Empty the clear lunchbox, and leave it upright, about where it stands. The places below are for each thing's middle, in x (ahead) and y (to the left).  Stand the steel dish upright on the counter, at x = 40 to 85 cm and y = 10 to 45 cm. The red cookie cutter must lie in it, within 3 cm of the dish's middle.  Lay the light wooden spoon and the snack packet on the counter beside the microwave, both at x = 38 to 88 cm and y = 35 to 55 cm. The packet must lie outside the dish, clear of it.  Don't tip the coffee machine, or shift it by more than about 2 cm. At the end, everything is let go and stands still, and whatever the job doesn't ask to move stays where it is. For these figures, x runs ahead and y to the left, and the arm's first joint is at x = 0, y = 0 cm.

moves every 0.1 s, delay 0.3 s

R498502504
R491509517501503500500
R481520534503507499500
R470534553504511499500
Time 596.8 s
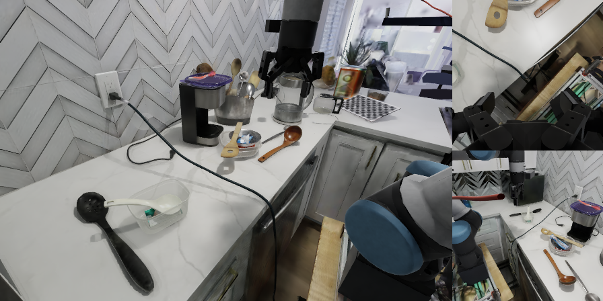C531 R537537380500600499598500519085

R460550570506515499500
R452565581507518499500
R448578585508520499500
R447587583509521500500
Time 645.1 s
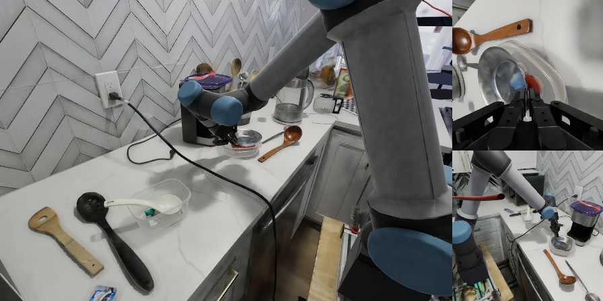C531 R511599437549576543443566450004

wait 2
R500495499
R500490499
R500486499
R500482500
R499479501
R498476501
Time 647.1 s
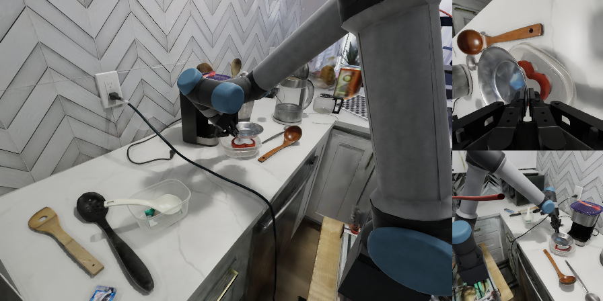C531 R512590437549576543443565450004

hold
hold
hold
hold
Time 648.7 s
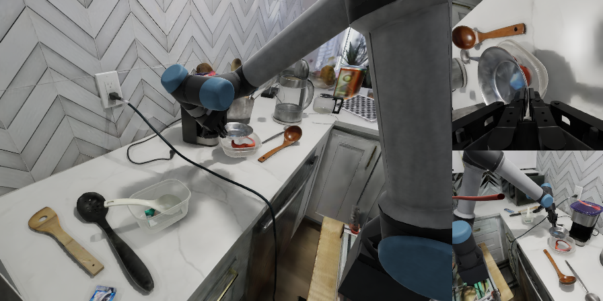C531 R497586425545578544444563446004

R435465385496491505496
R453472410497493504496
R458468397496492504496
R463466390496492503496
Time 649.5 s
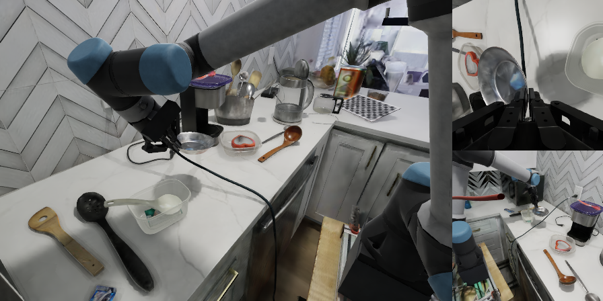C531 R468574380533583545448556435004

R496491482
R498494491
R498496496
R499496498
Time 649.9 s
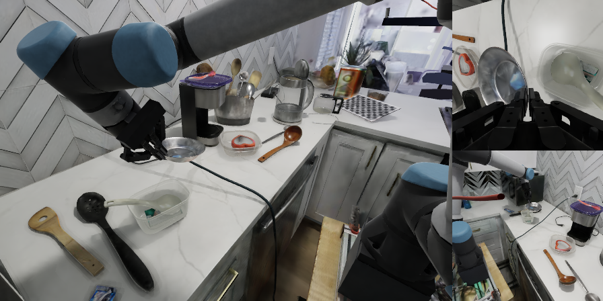C531 R462568362530585544451553431004

R499497499
R499498499
hold
hold
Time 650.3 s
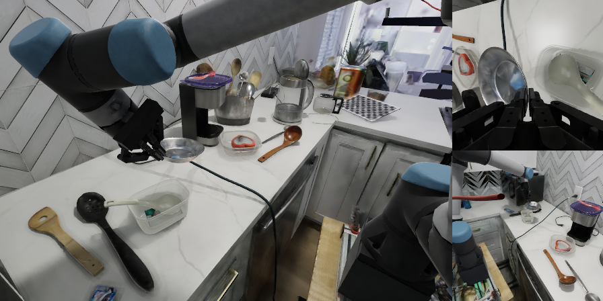C531 R462568360530585544451553431004

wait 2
R492505504
R471519512
R444540523
R420565535
R407585543
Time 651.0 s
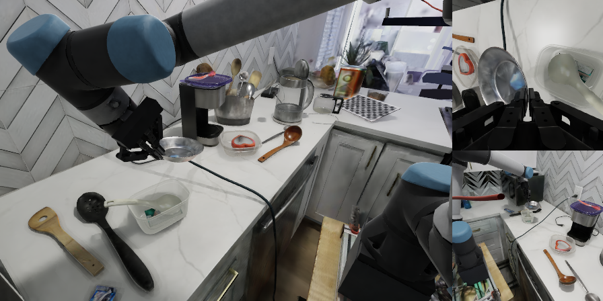C531 R462567360529585544451553431004

R426573536
R433575535
R450563528
R466547521
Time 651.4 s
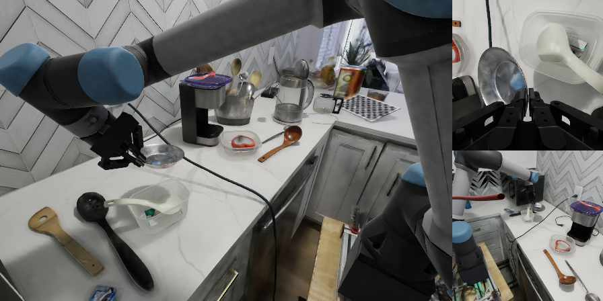C531 R448576365529585544451553431004

R480532514
R490520509
R496512506
R499508505
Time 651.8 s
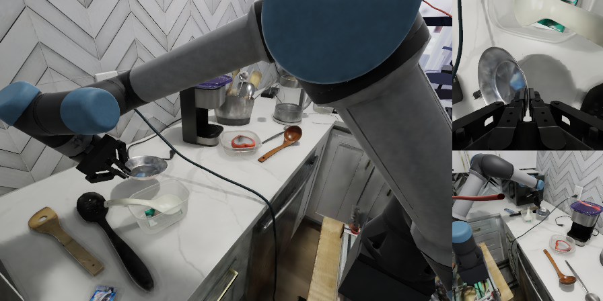C531 R431593373529585544451553431004

R500506504
R501505504
R501504503
R501502501
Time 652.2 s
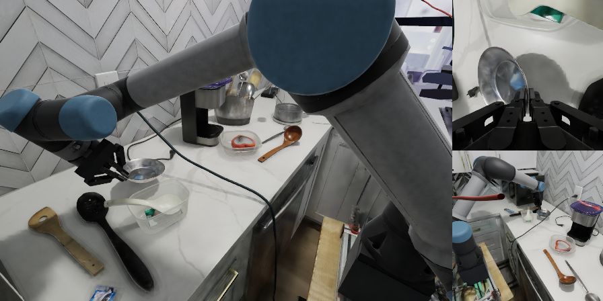C531 R429596374529585544451553431004

hold
hold
hold
hold
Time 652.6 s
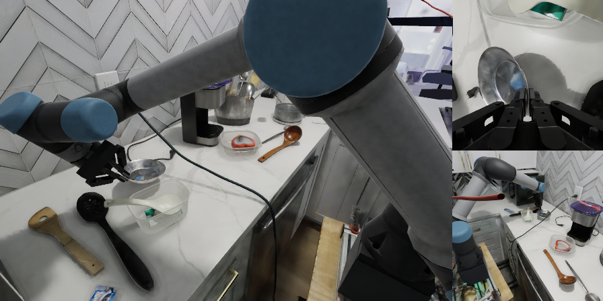C531 R429597375529585544451553431004

R500504499
R500509499
R500513499
R500517499
R501518499
R501517499
R501515499
R501513499
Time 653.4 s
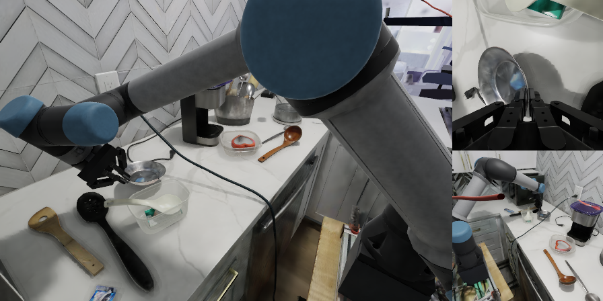C531 R429599375529585544451553431004

R500510499
R500508499
R500506499500500500526
R501504499500500500526
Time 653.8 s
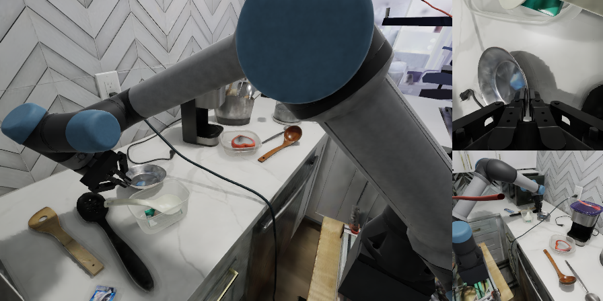C531 R429603375529585544451553431004

R501503499500500500526
R501502499500500500526
R501502499500500500520
hold
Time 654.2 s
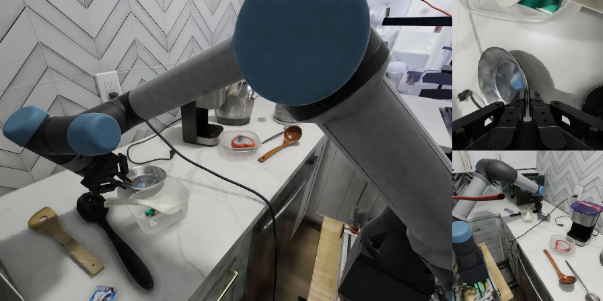C531 R429604375529585544451553431004

hold
hold
hold
hold
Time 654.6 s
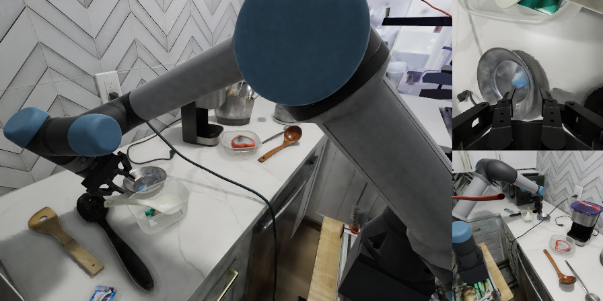C531 R430605375529585544451553431030

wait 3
R499495498
R498491497
R497486496
R496482496
R495479495
R495477495
R495477495
R495476495
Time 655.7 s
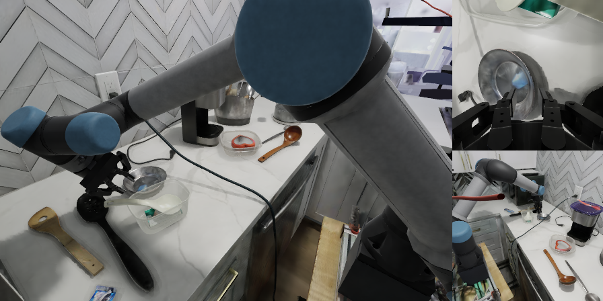C531 R430603374530585544451553431030

R495480496
R496484497
R497488499
R497491499
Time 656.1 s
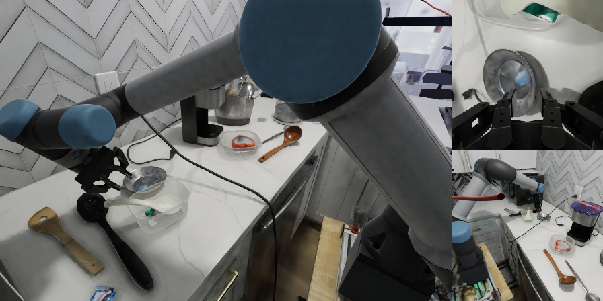C531 R429599373530585544451553431030

R498492500
R498493500
R498494500
R499495500
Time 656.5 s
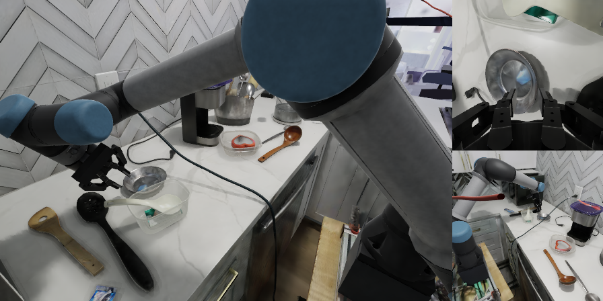C531 R428598373530585544451553431030

R499497500
hold
hold
hold
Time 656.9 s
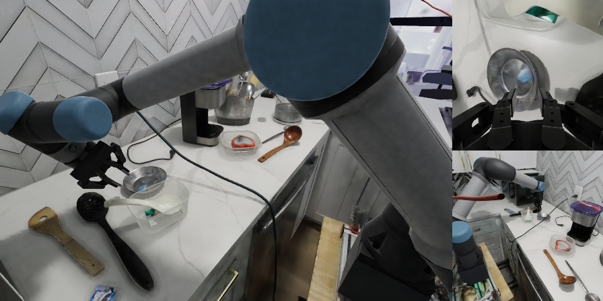C531 R428596373529585544451553431030

hold
R500502500
R500502500
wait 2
R501502500
R506500504498500500500
R521494515494501500500
R544485529489502501500
R571475542483502503500
R596469548479502505500
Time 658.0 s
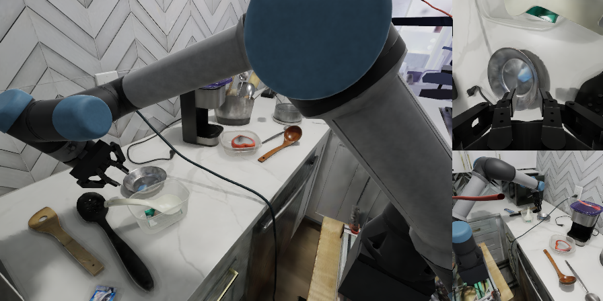C531 R428596373529585544451553431030

R615467546476501508500
R594475534481501507500
R598478525482500509500
R595483516483500510500
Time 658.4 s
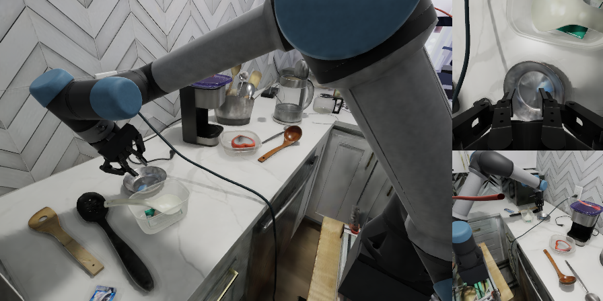C531 R439592379528589535449545426030

R590486510485500511500
R575490505488500510500
R552494502492500507500
R532496501495500504500
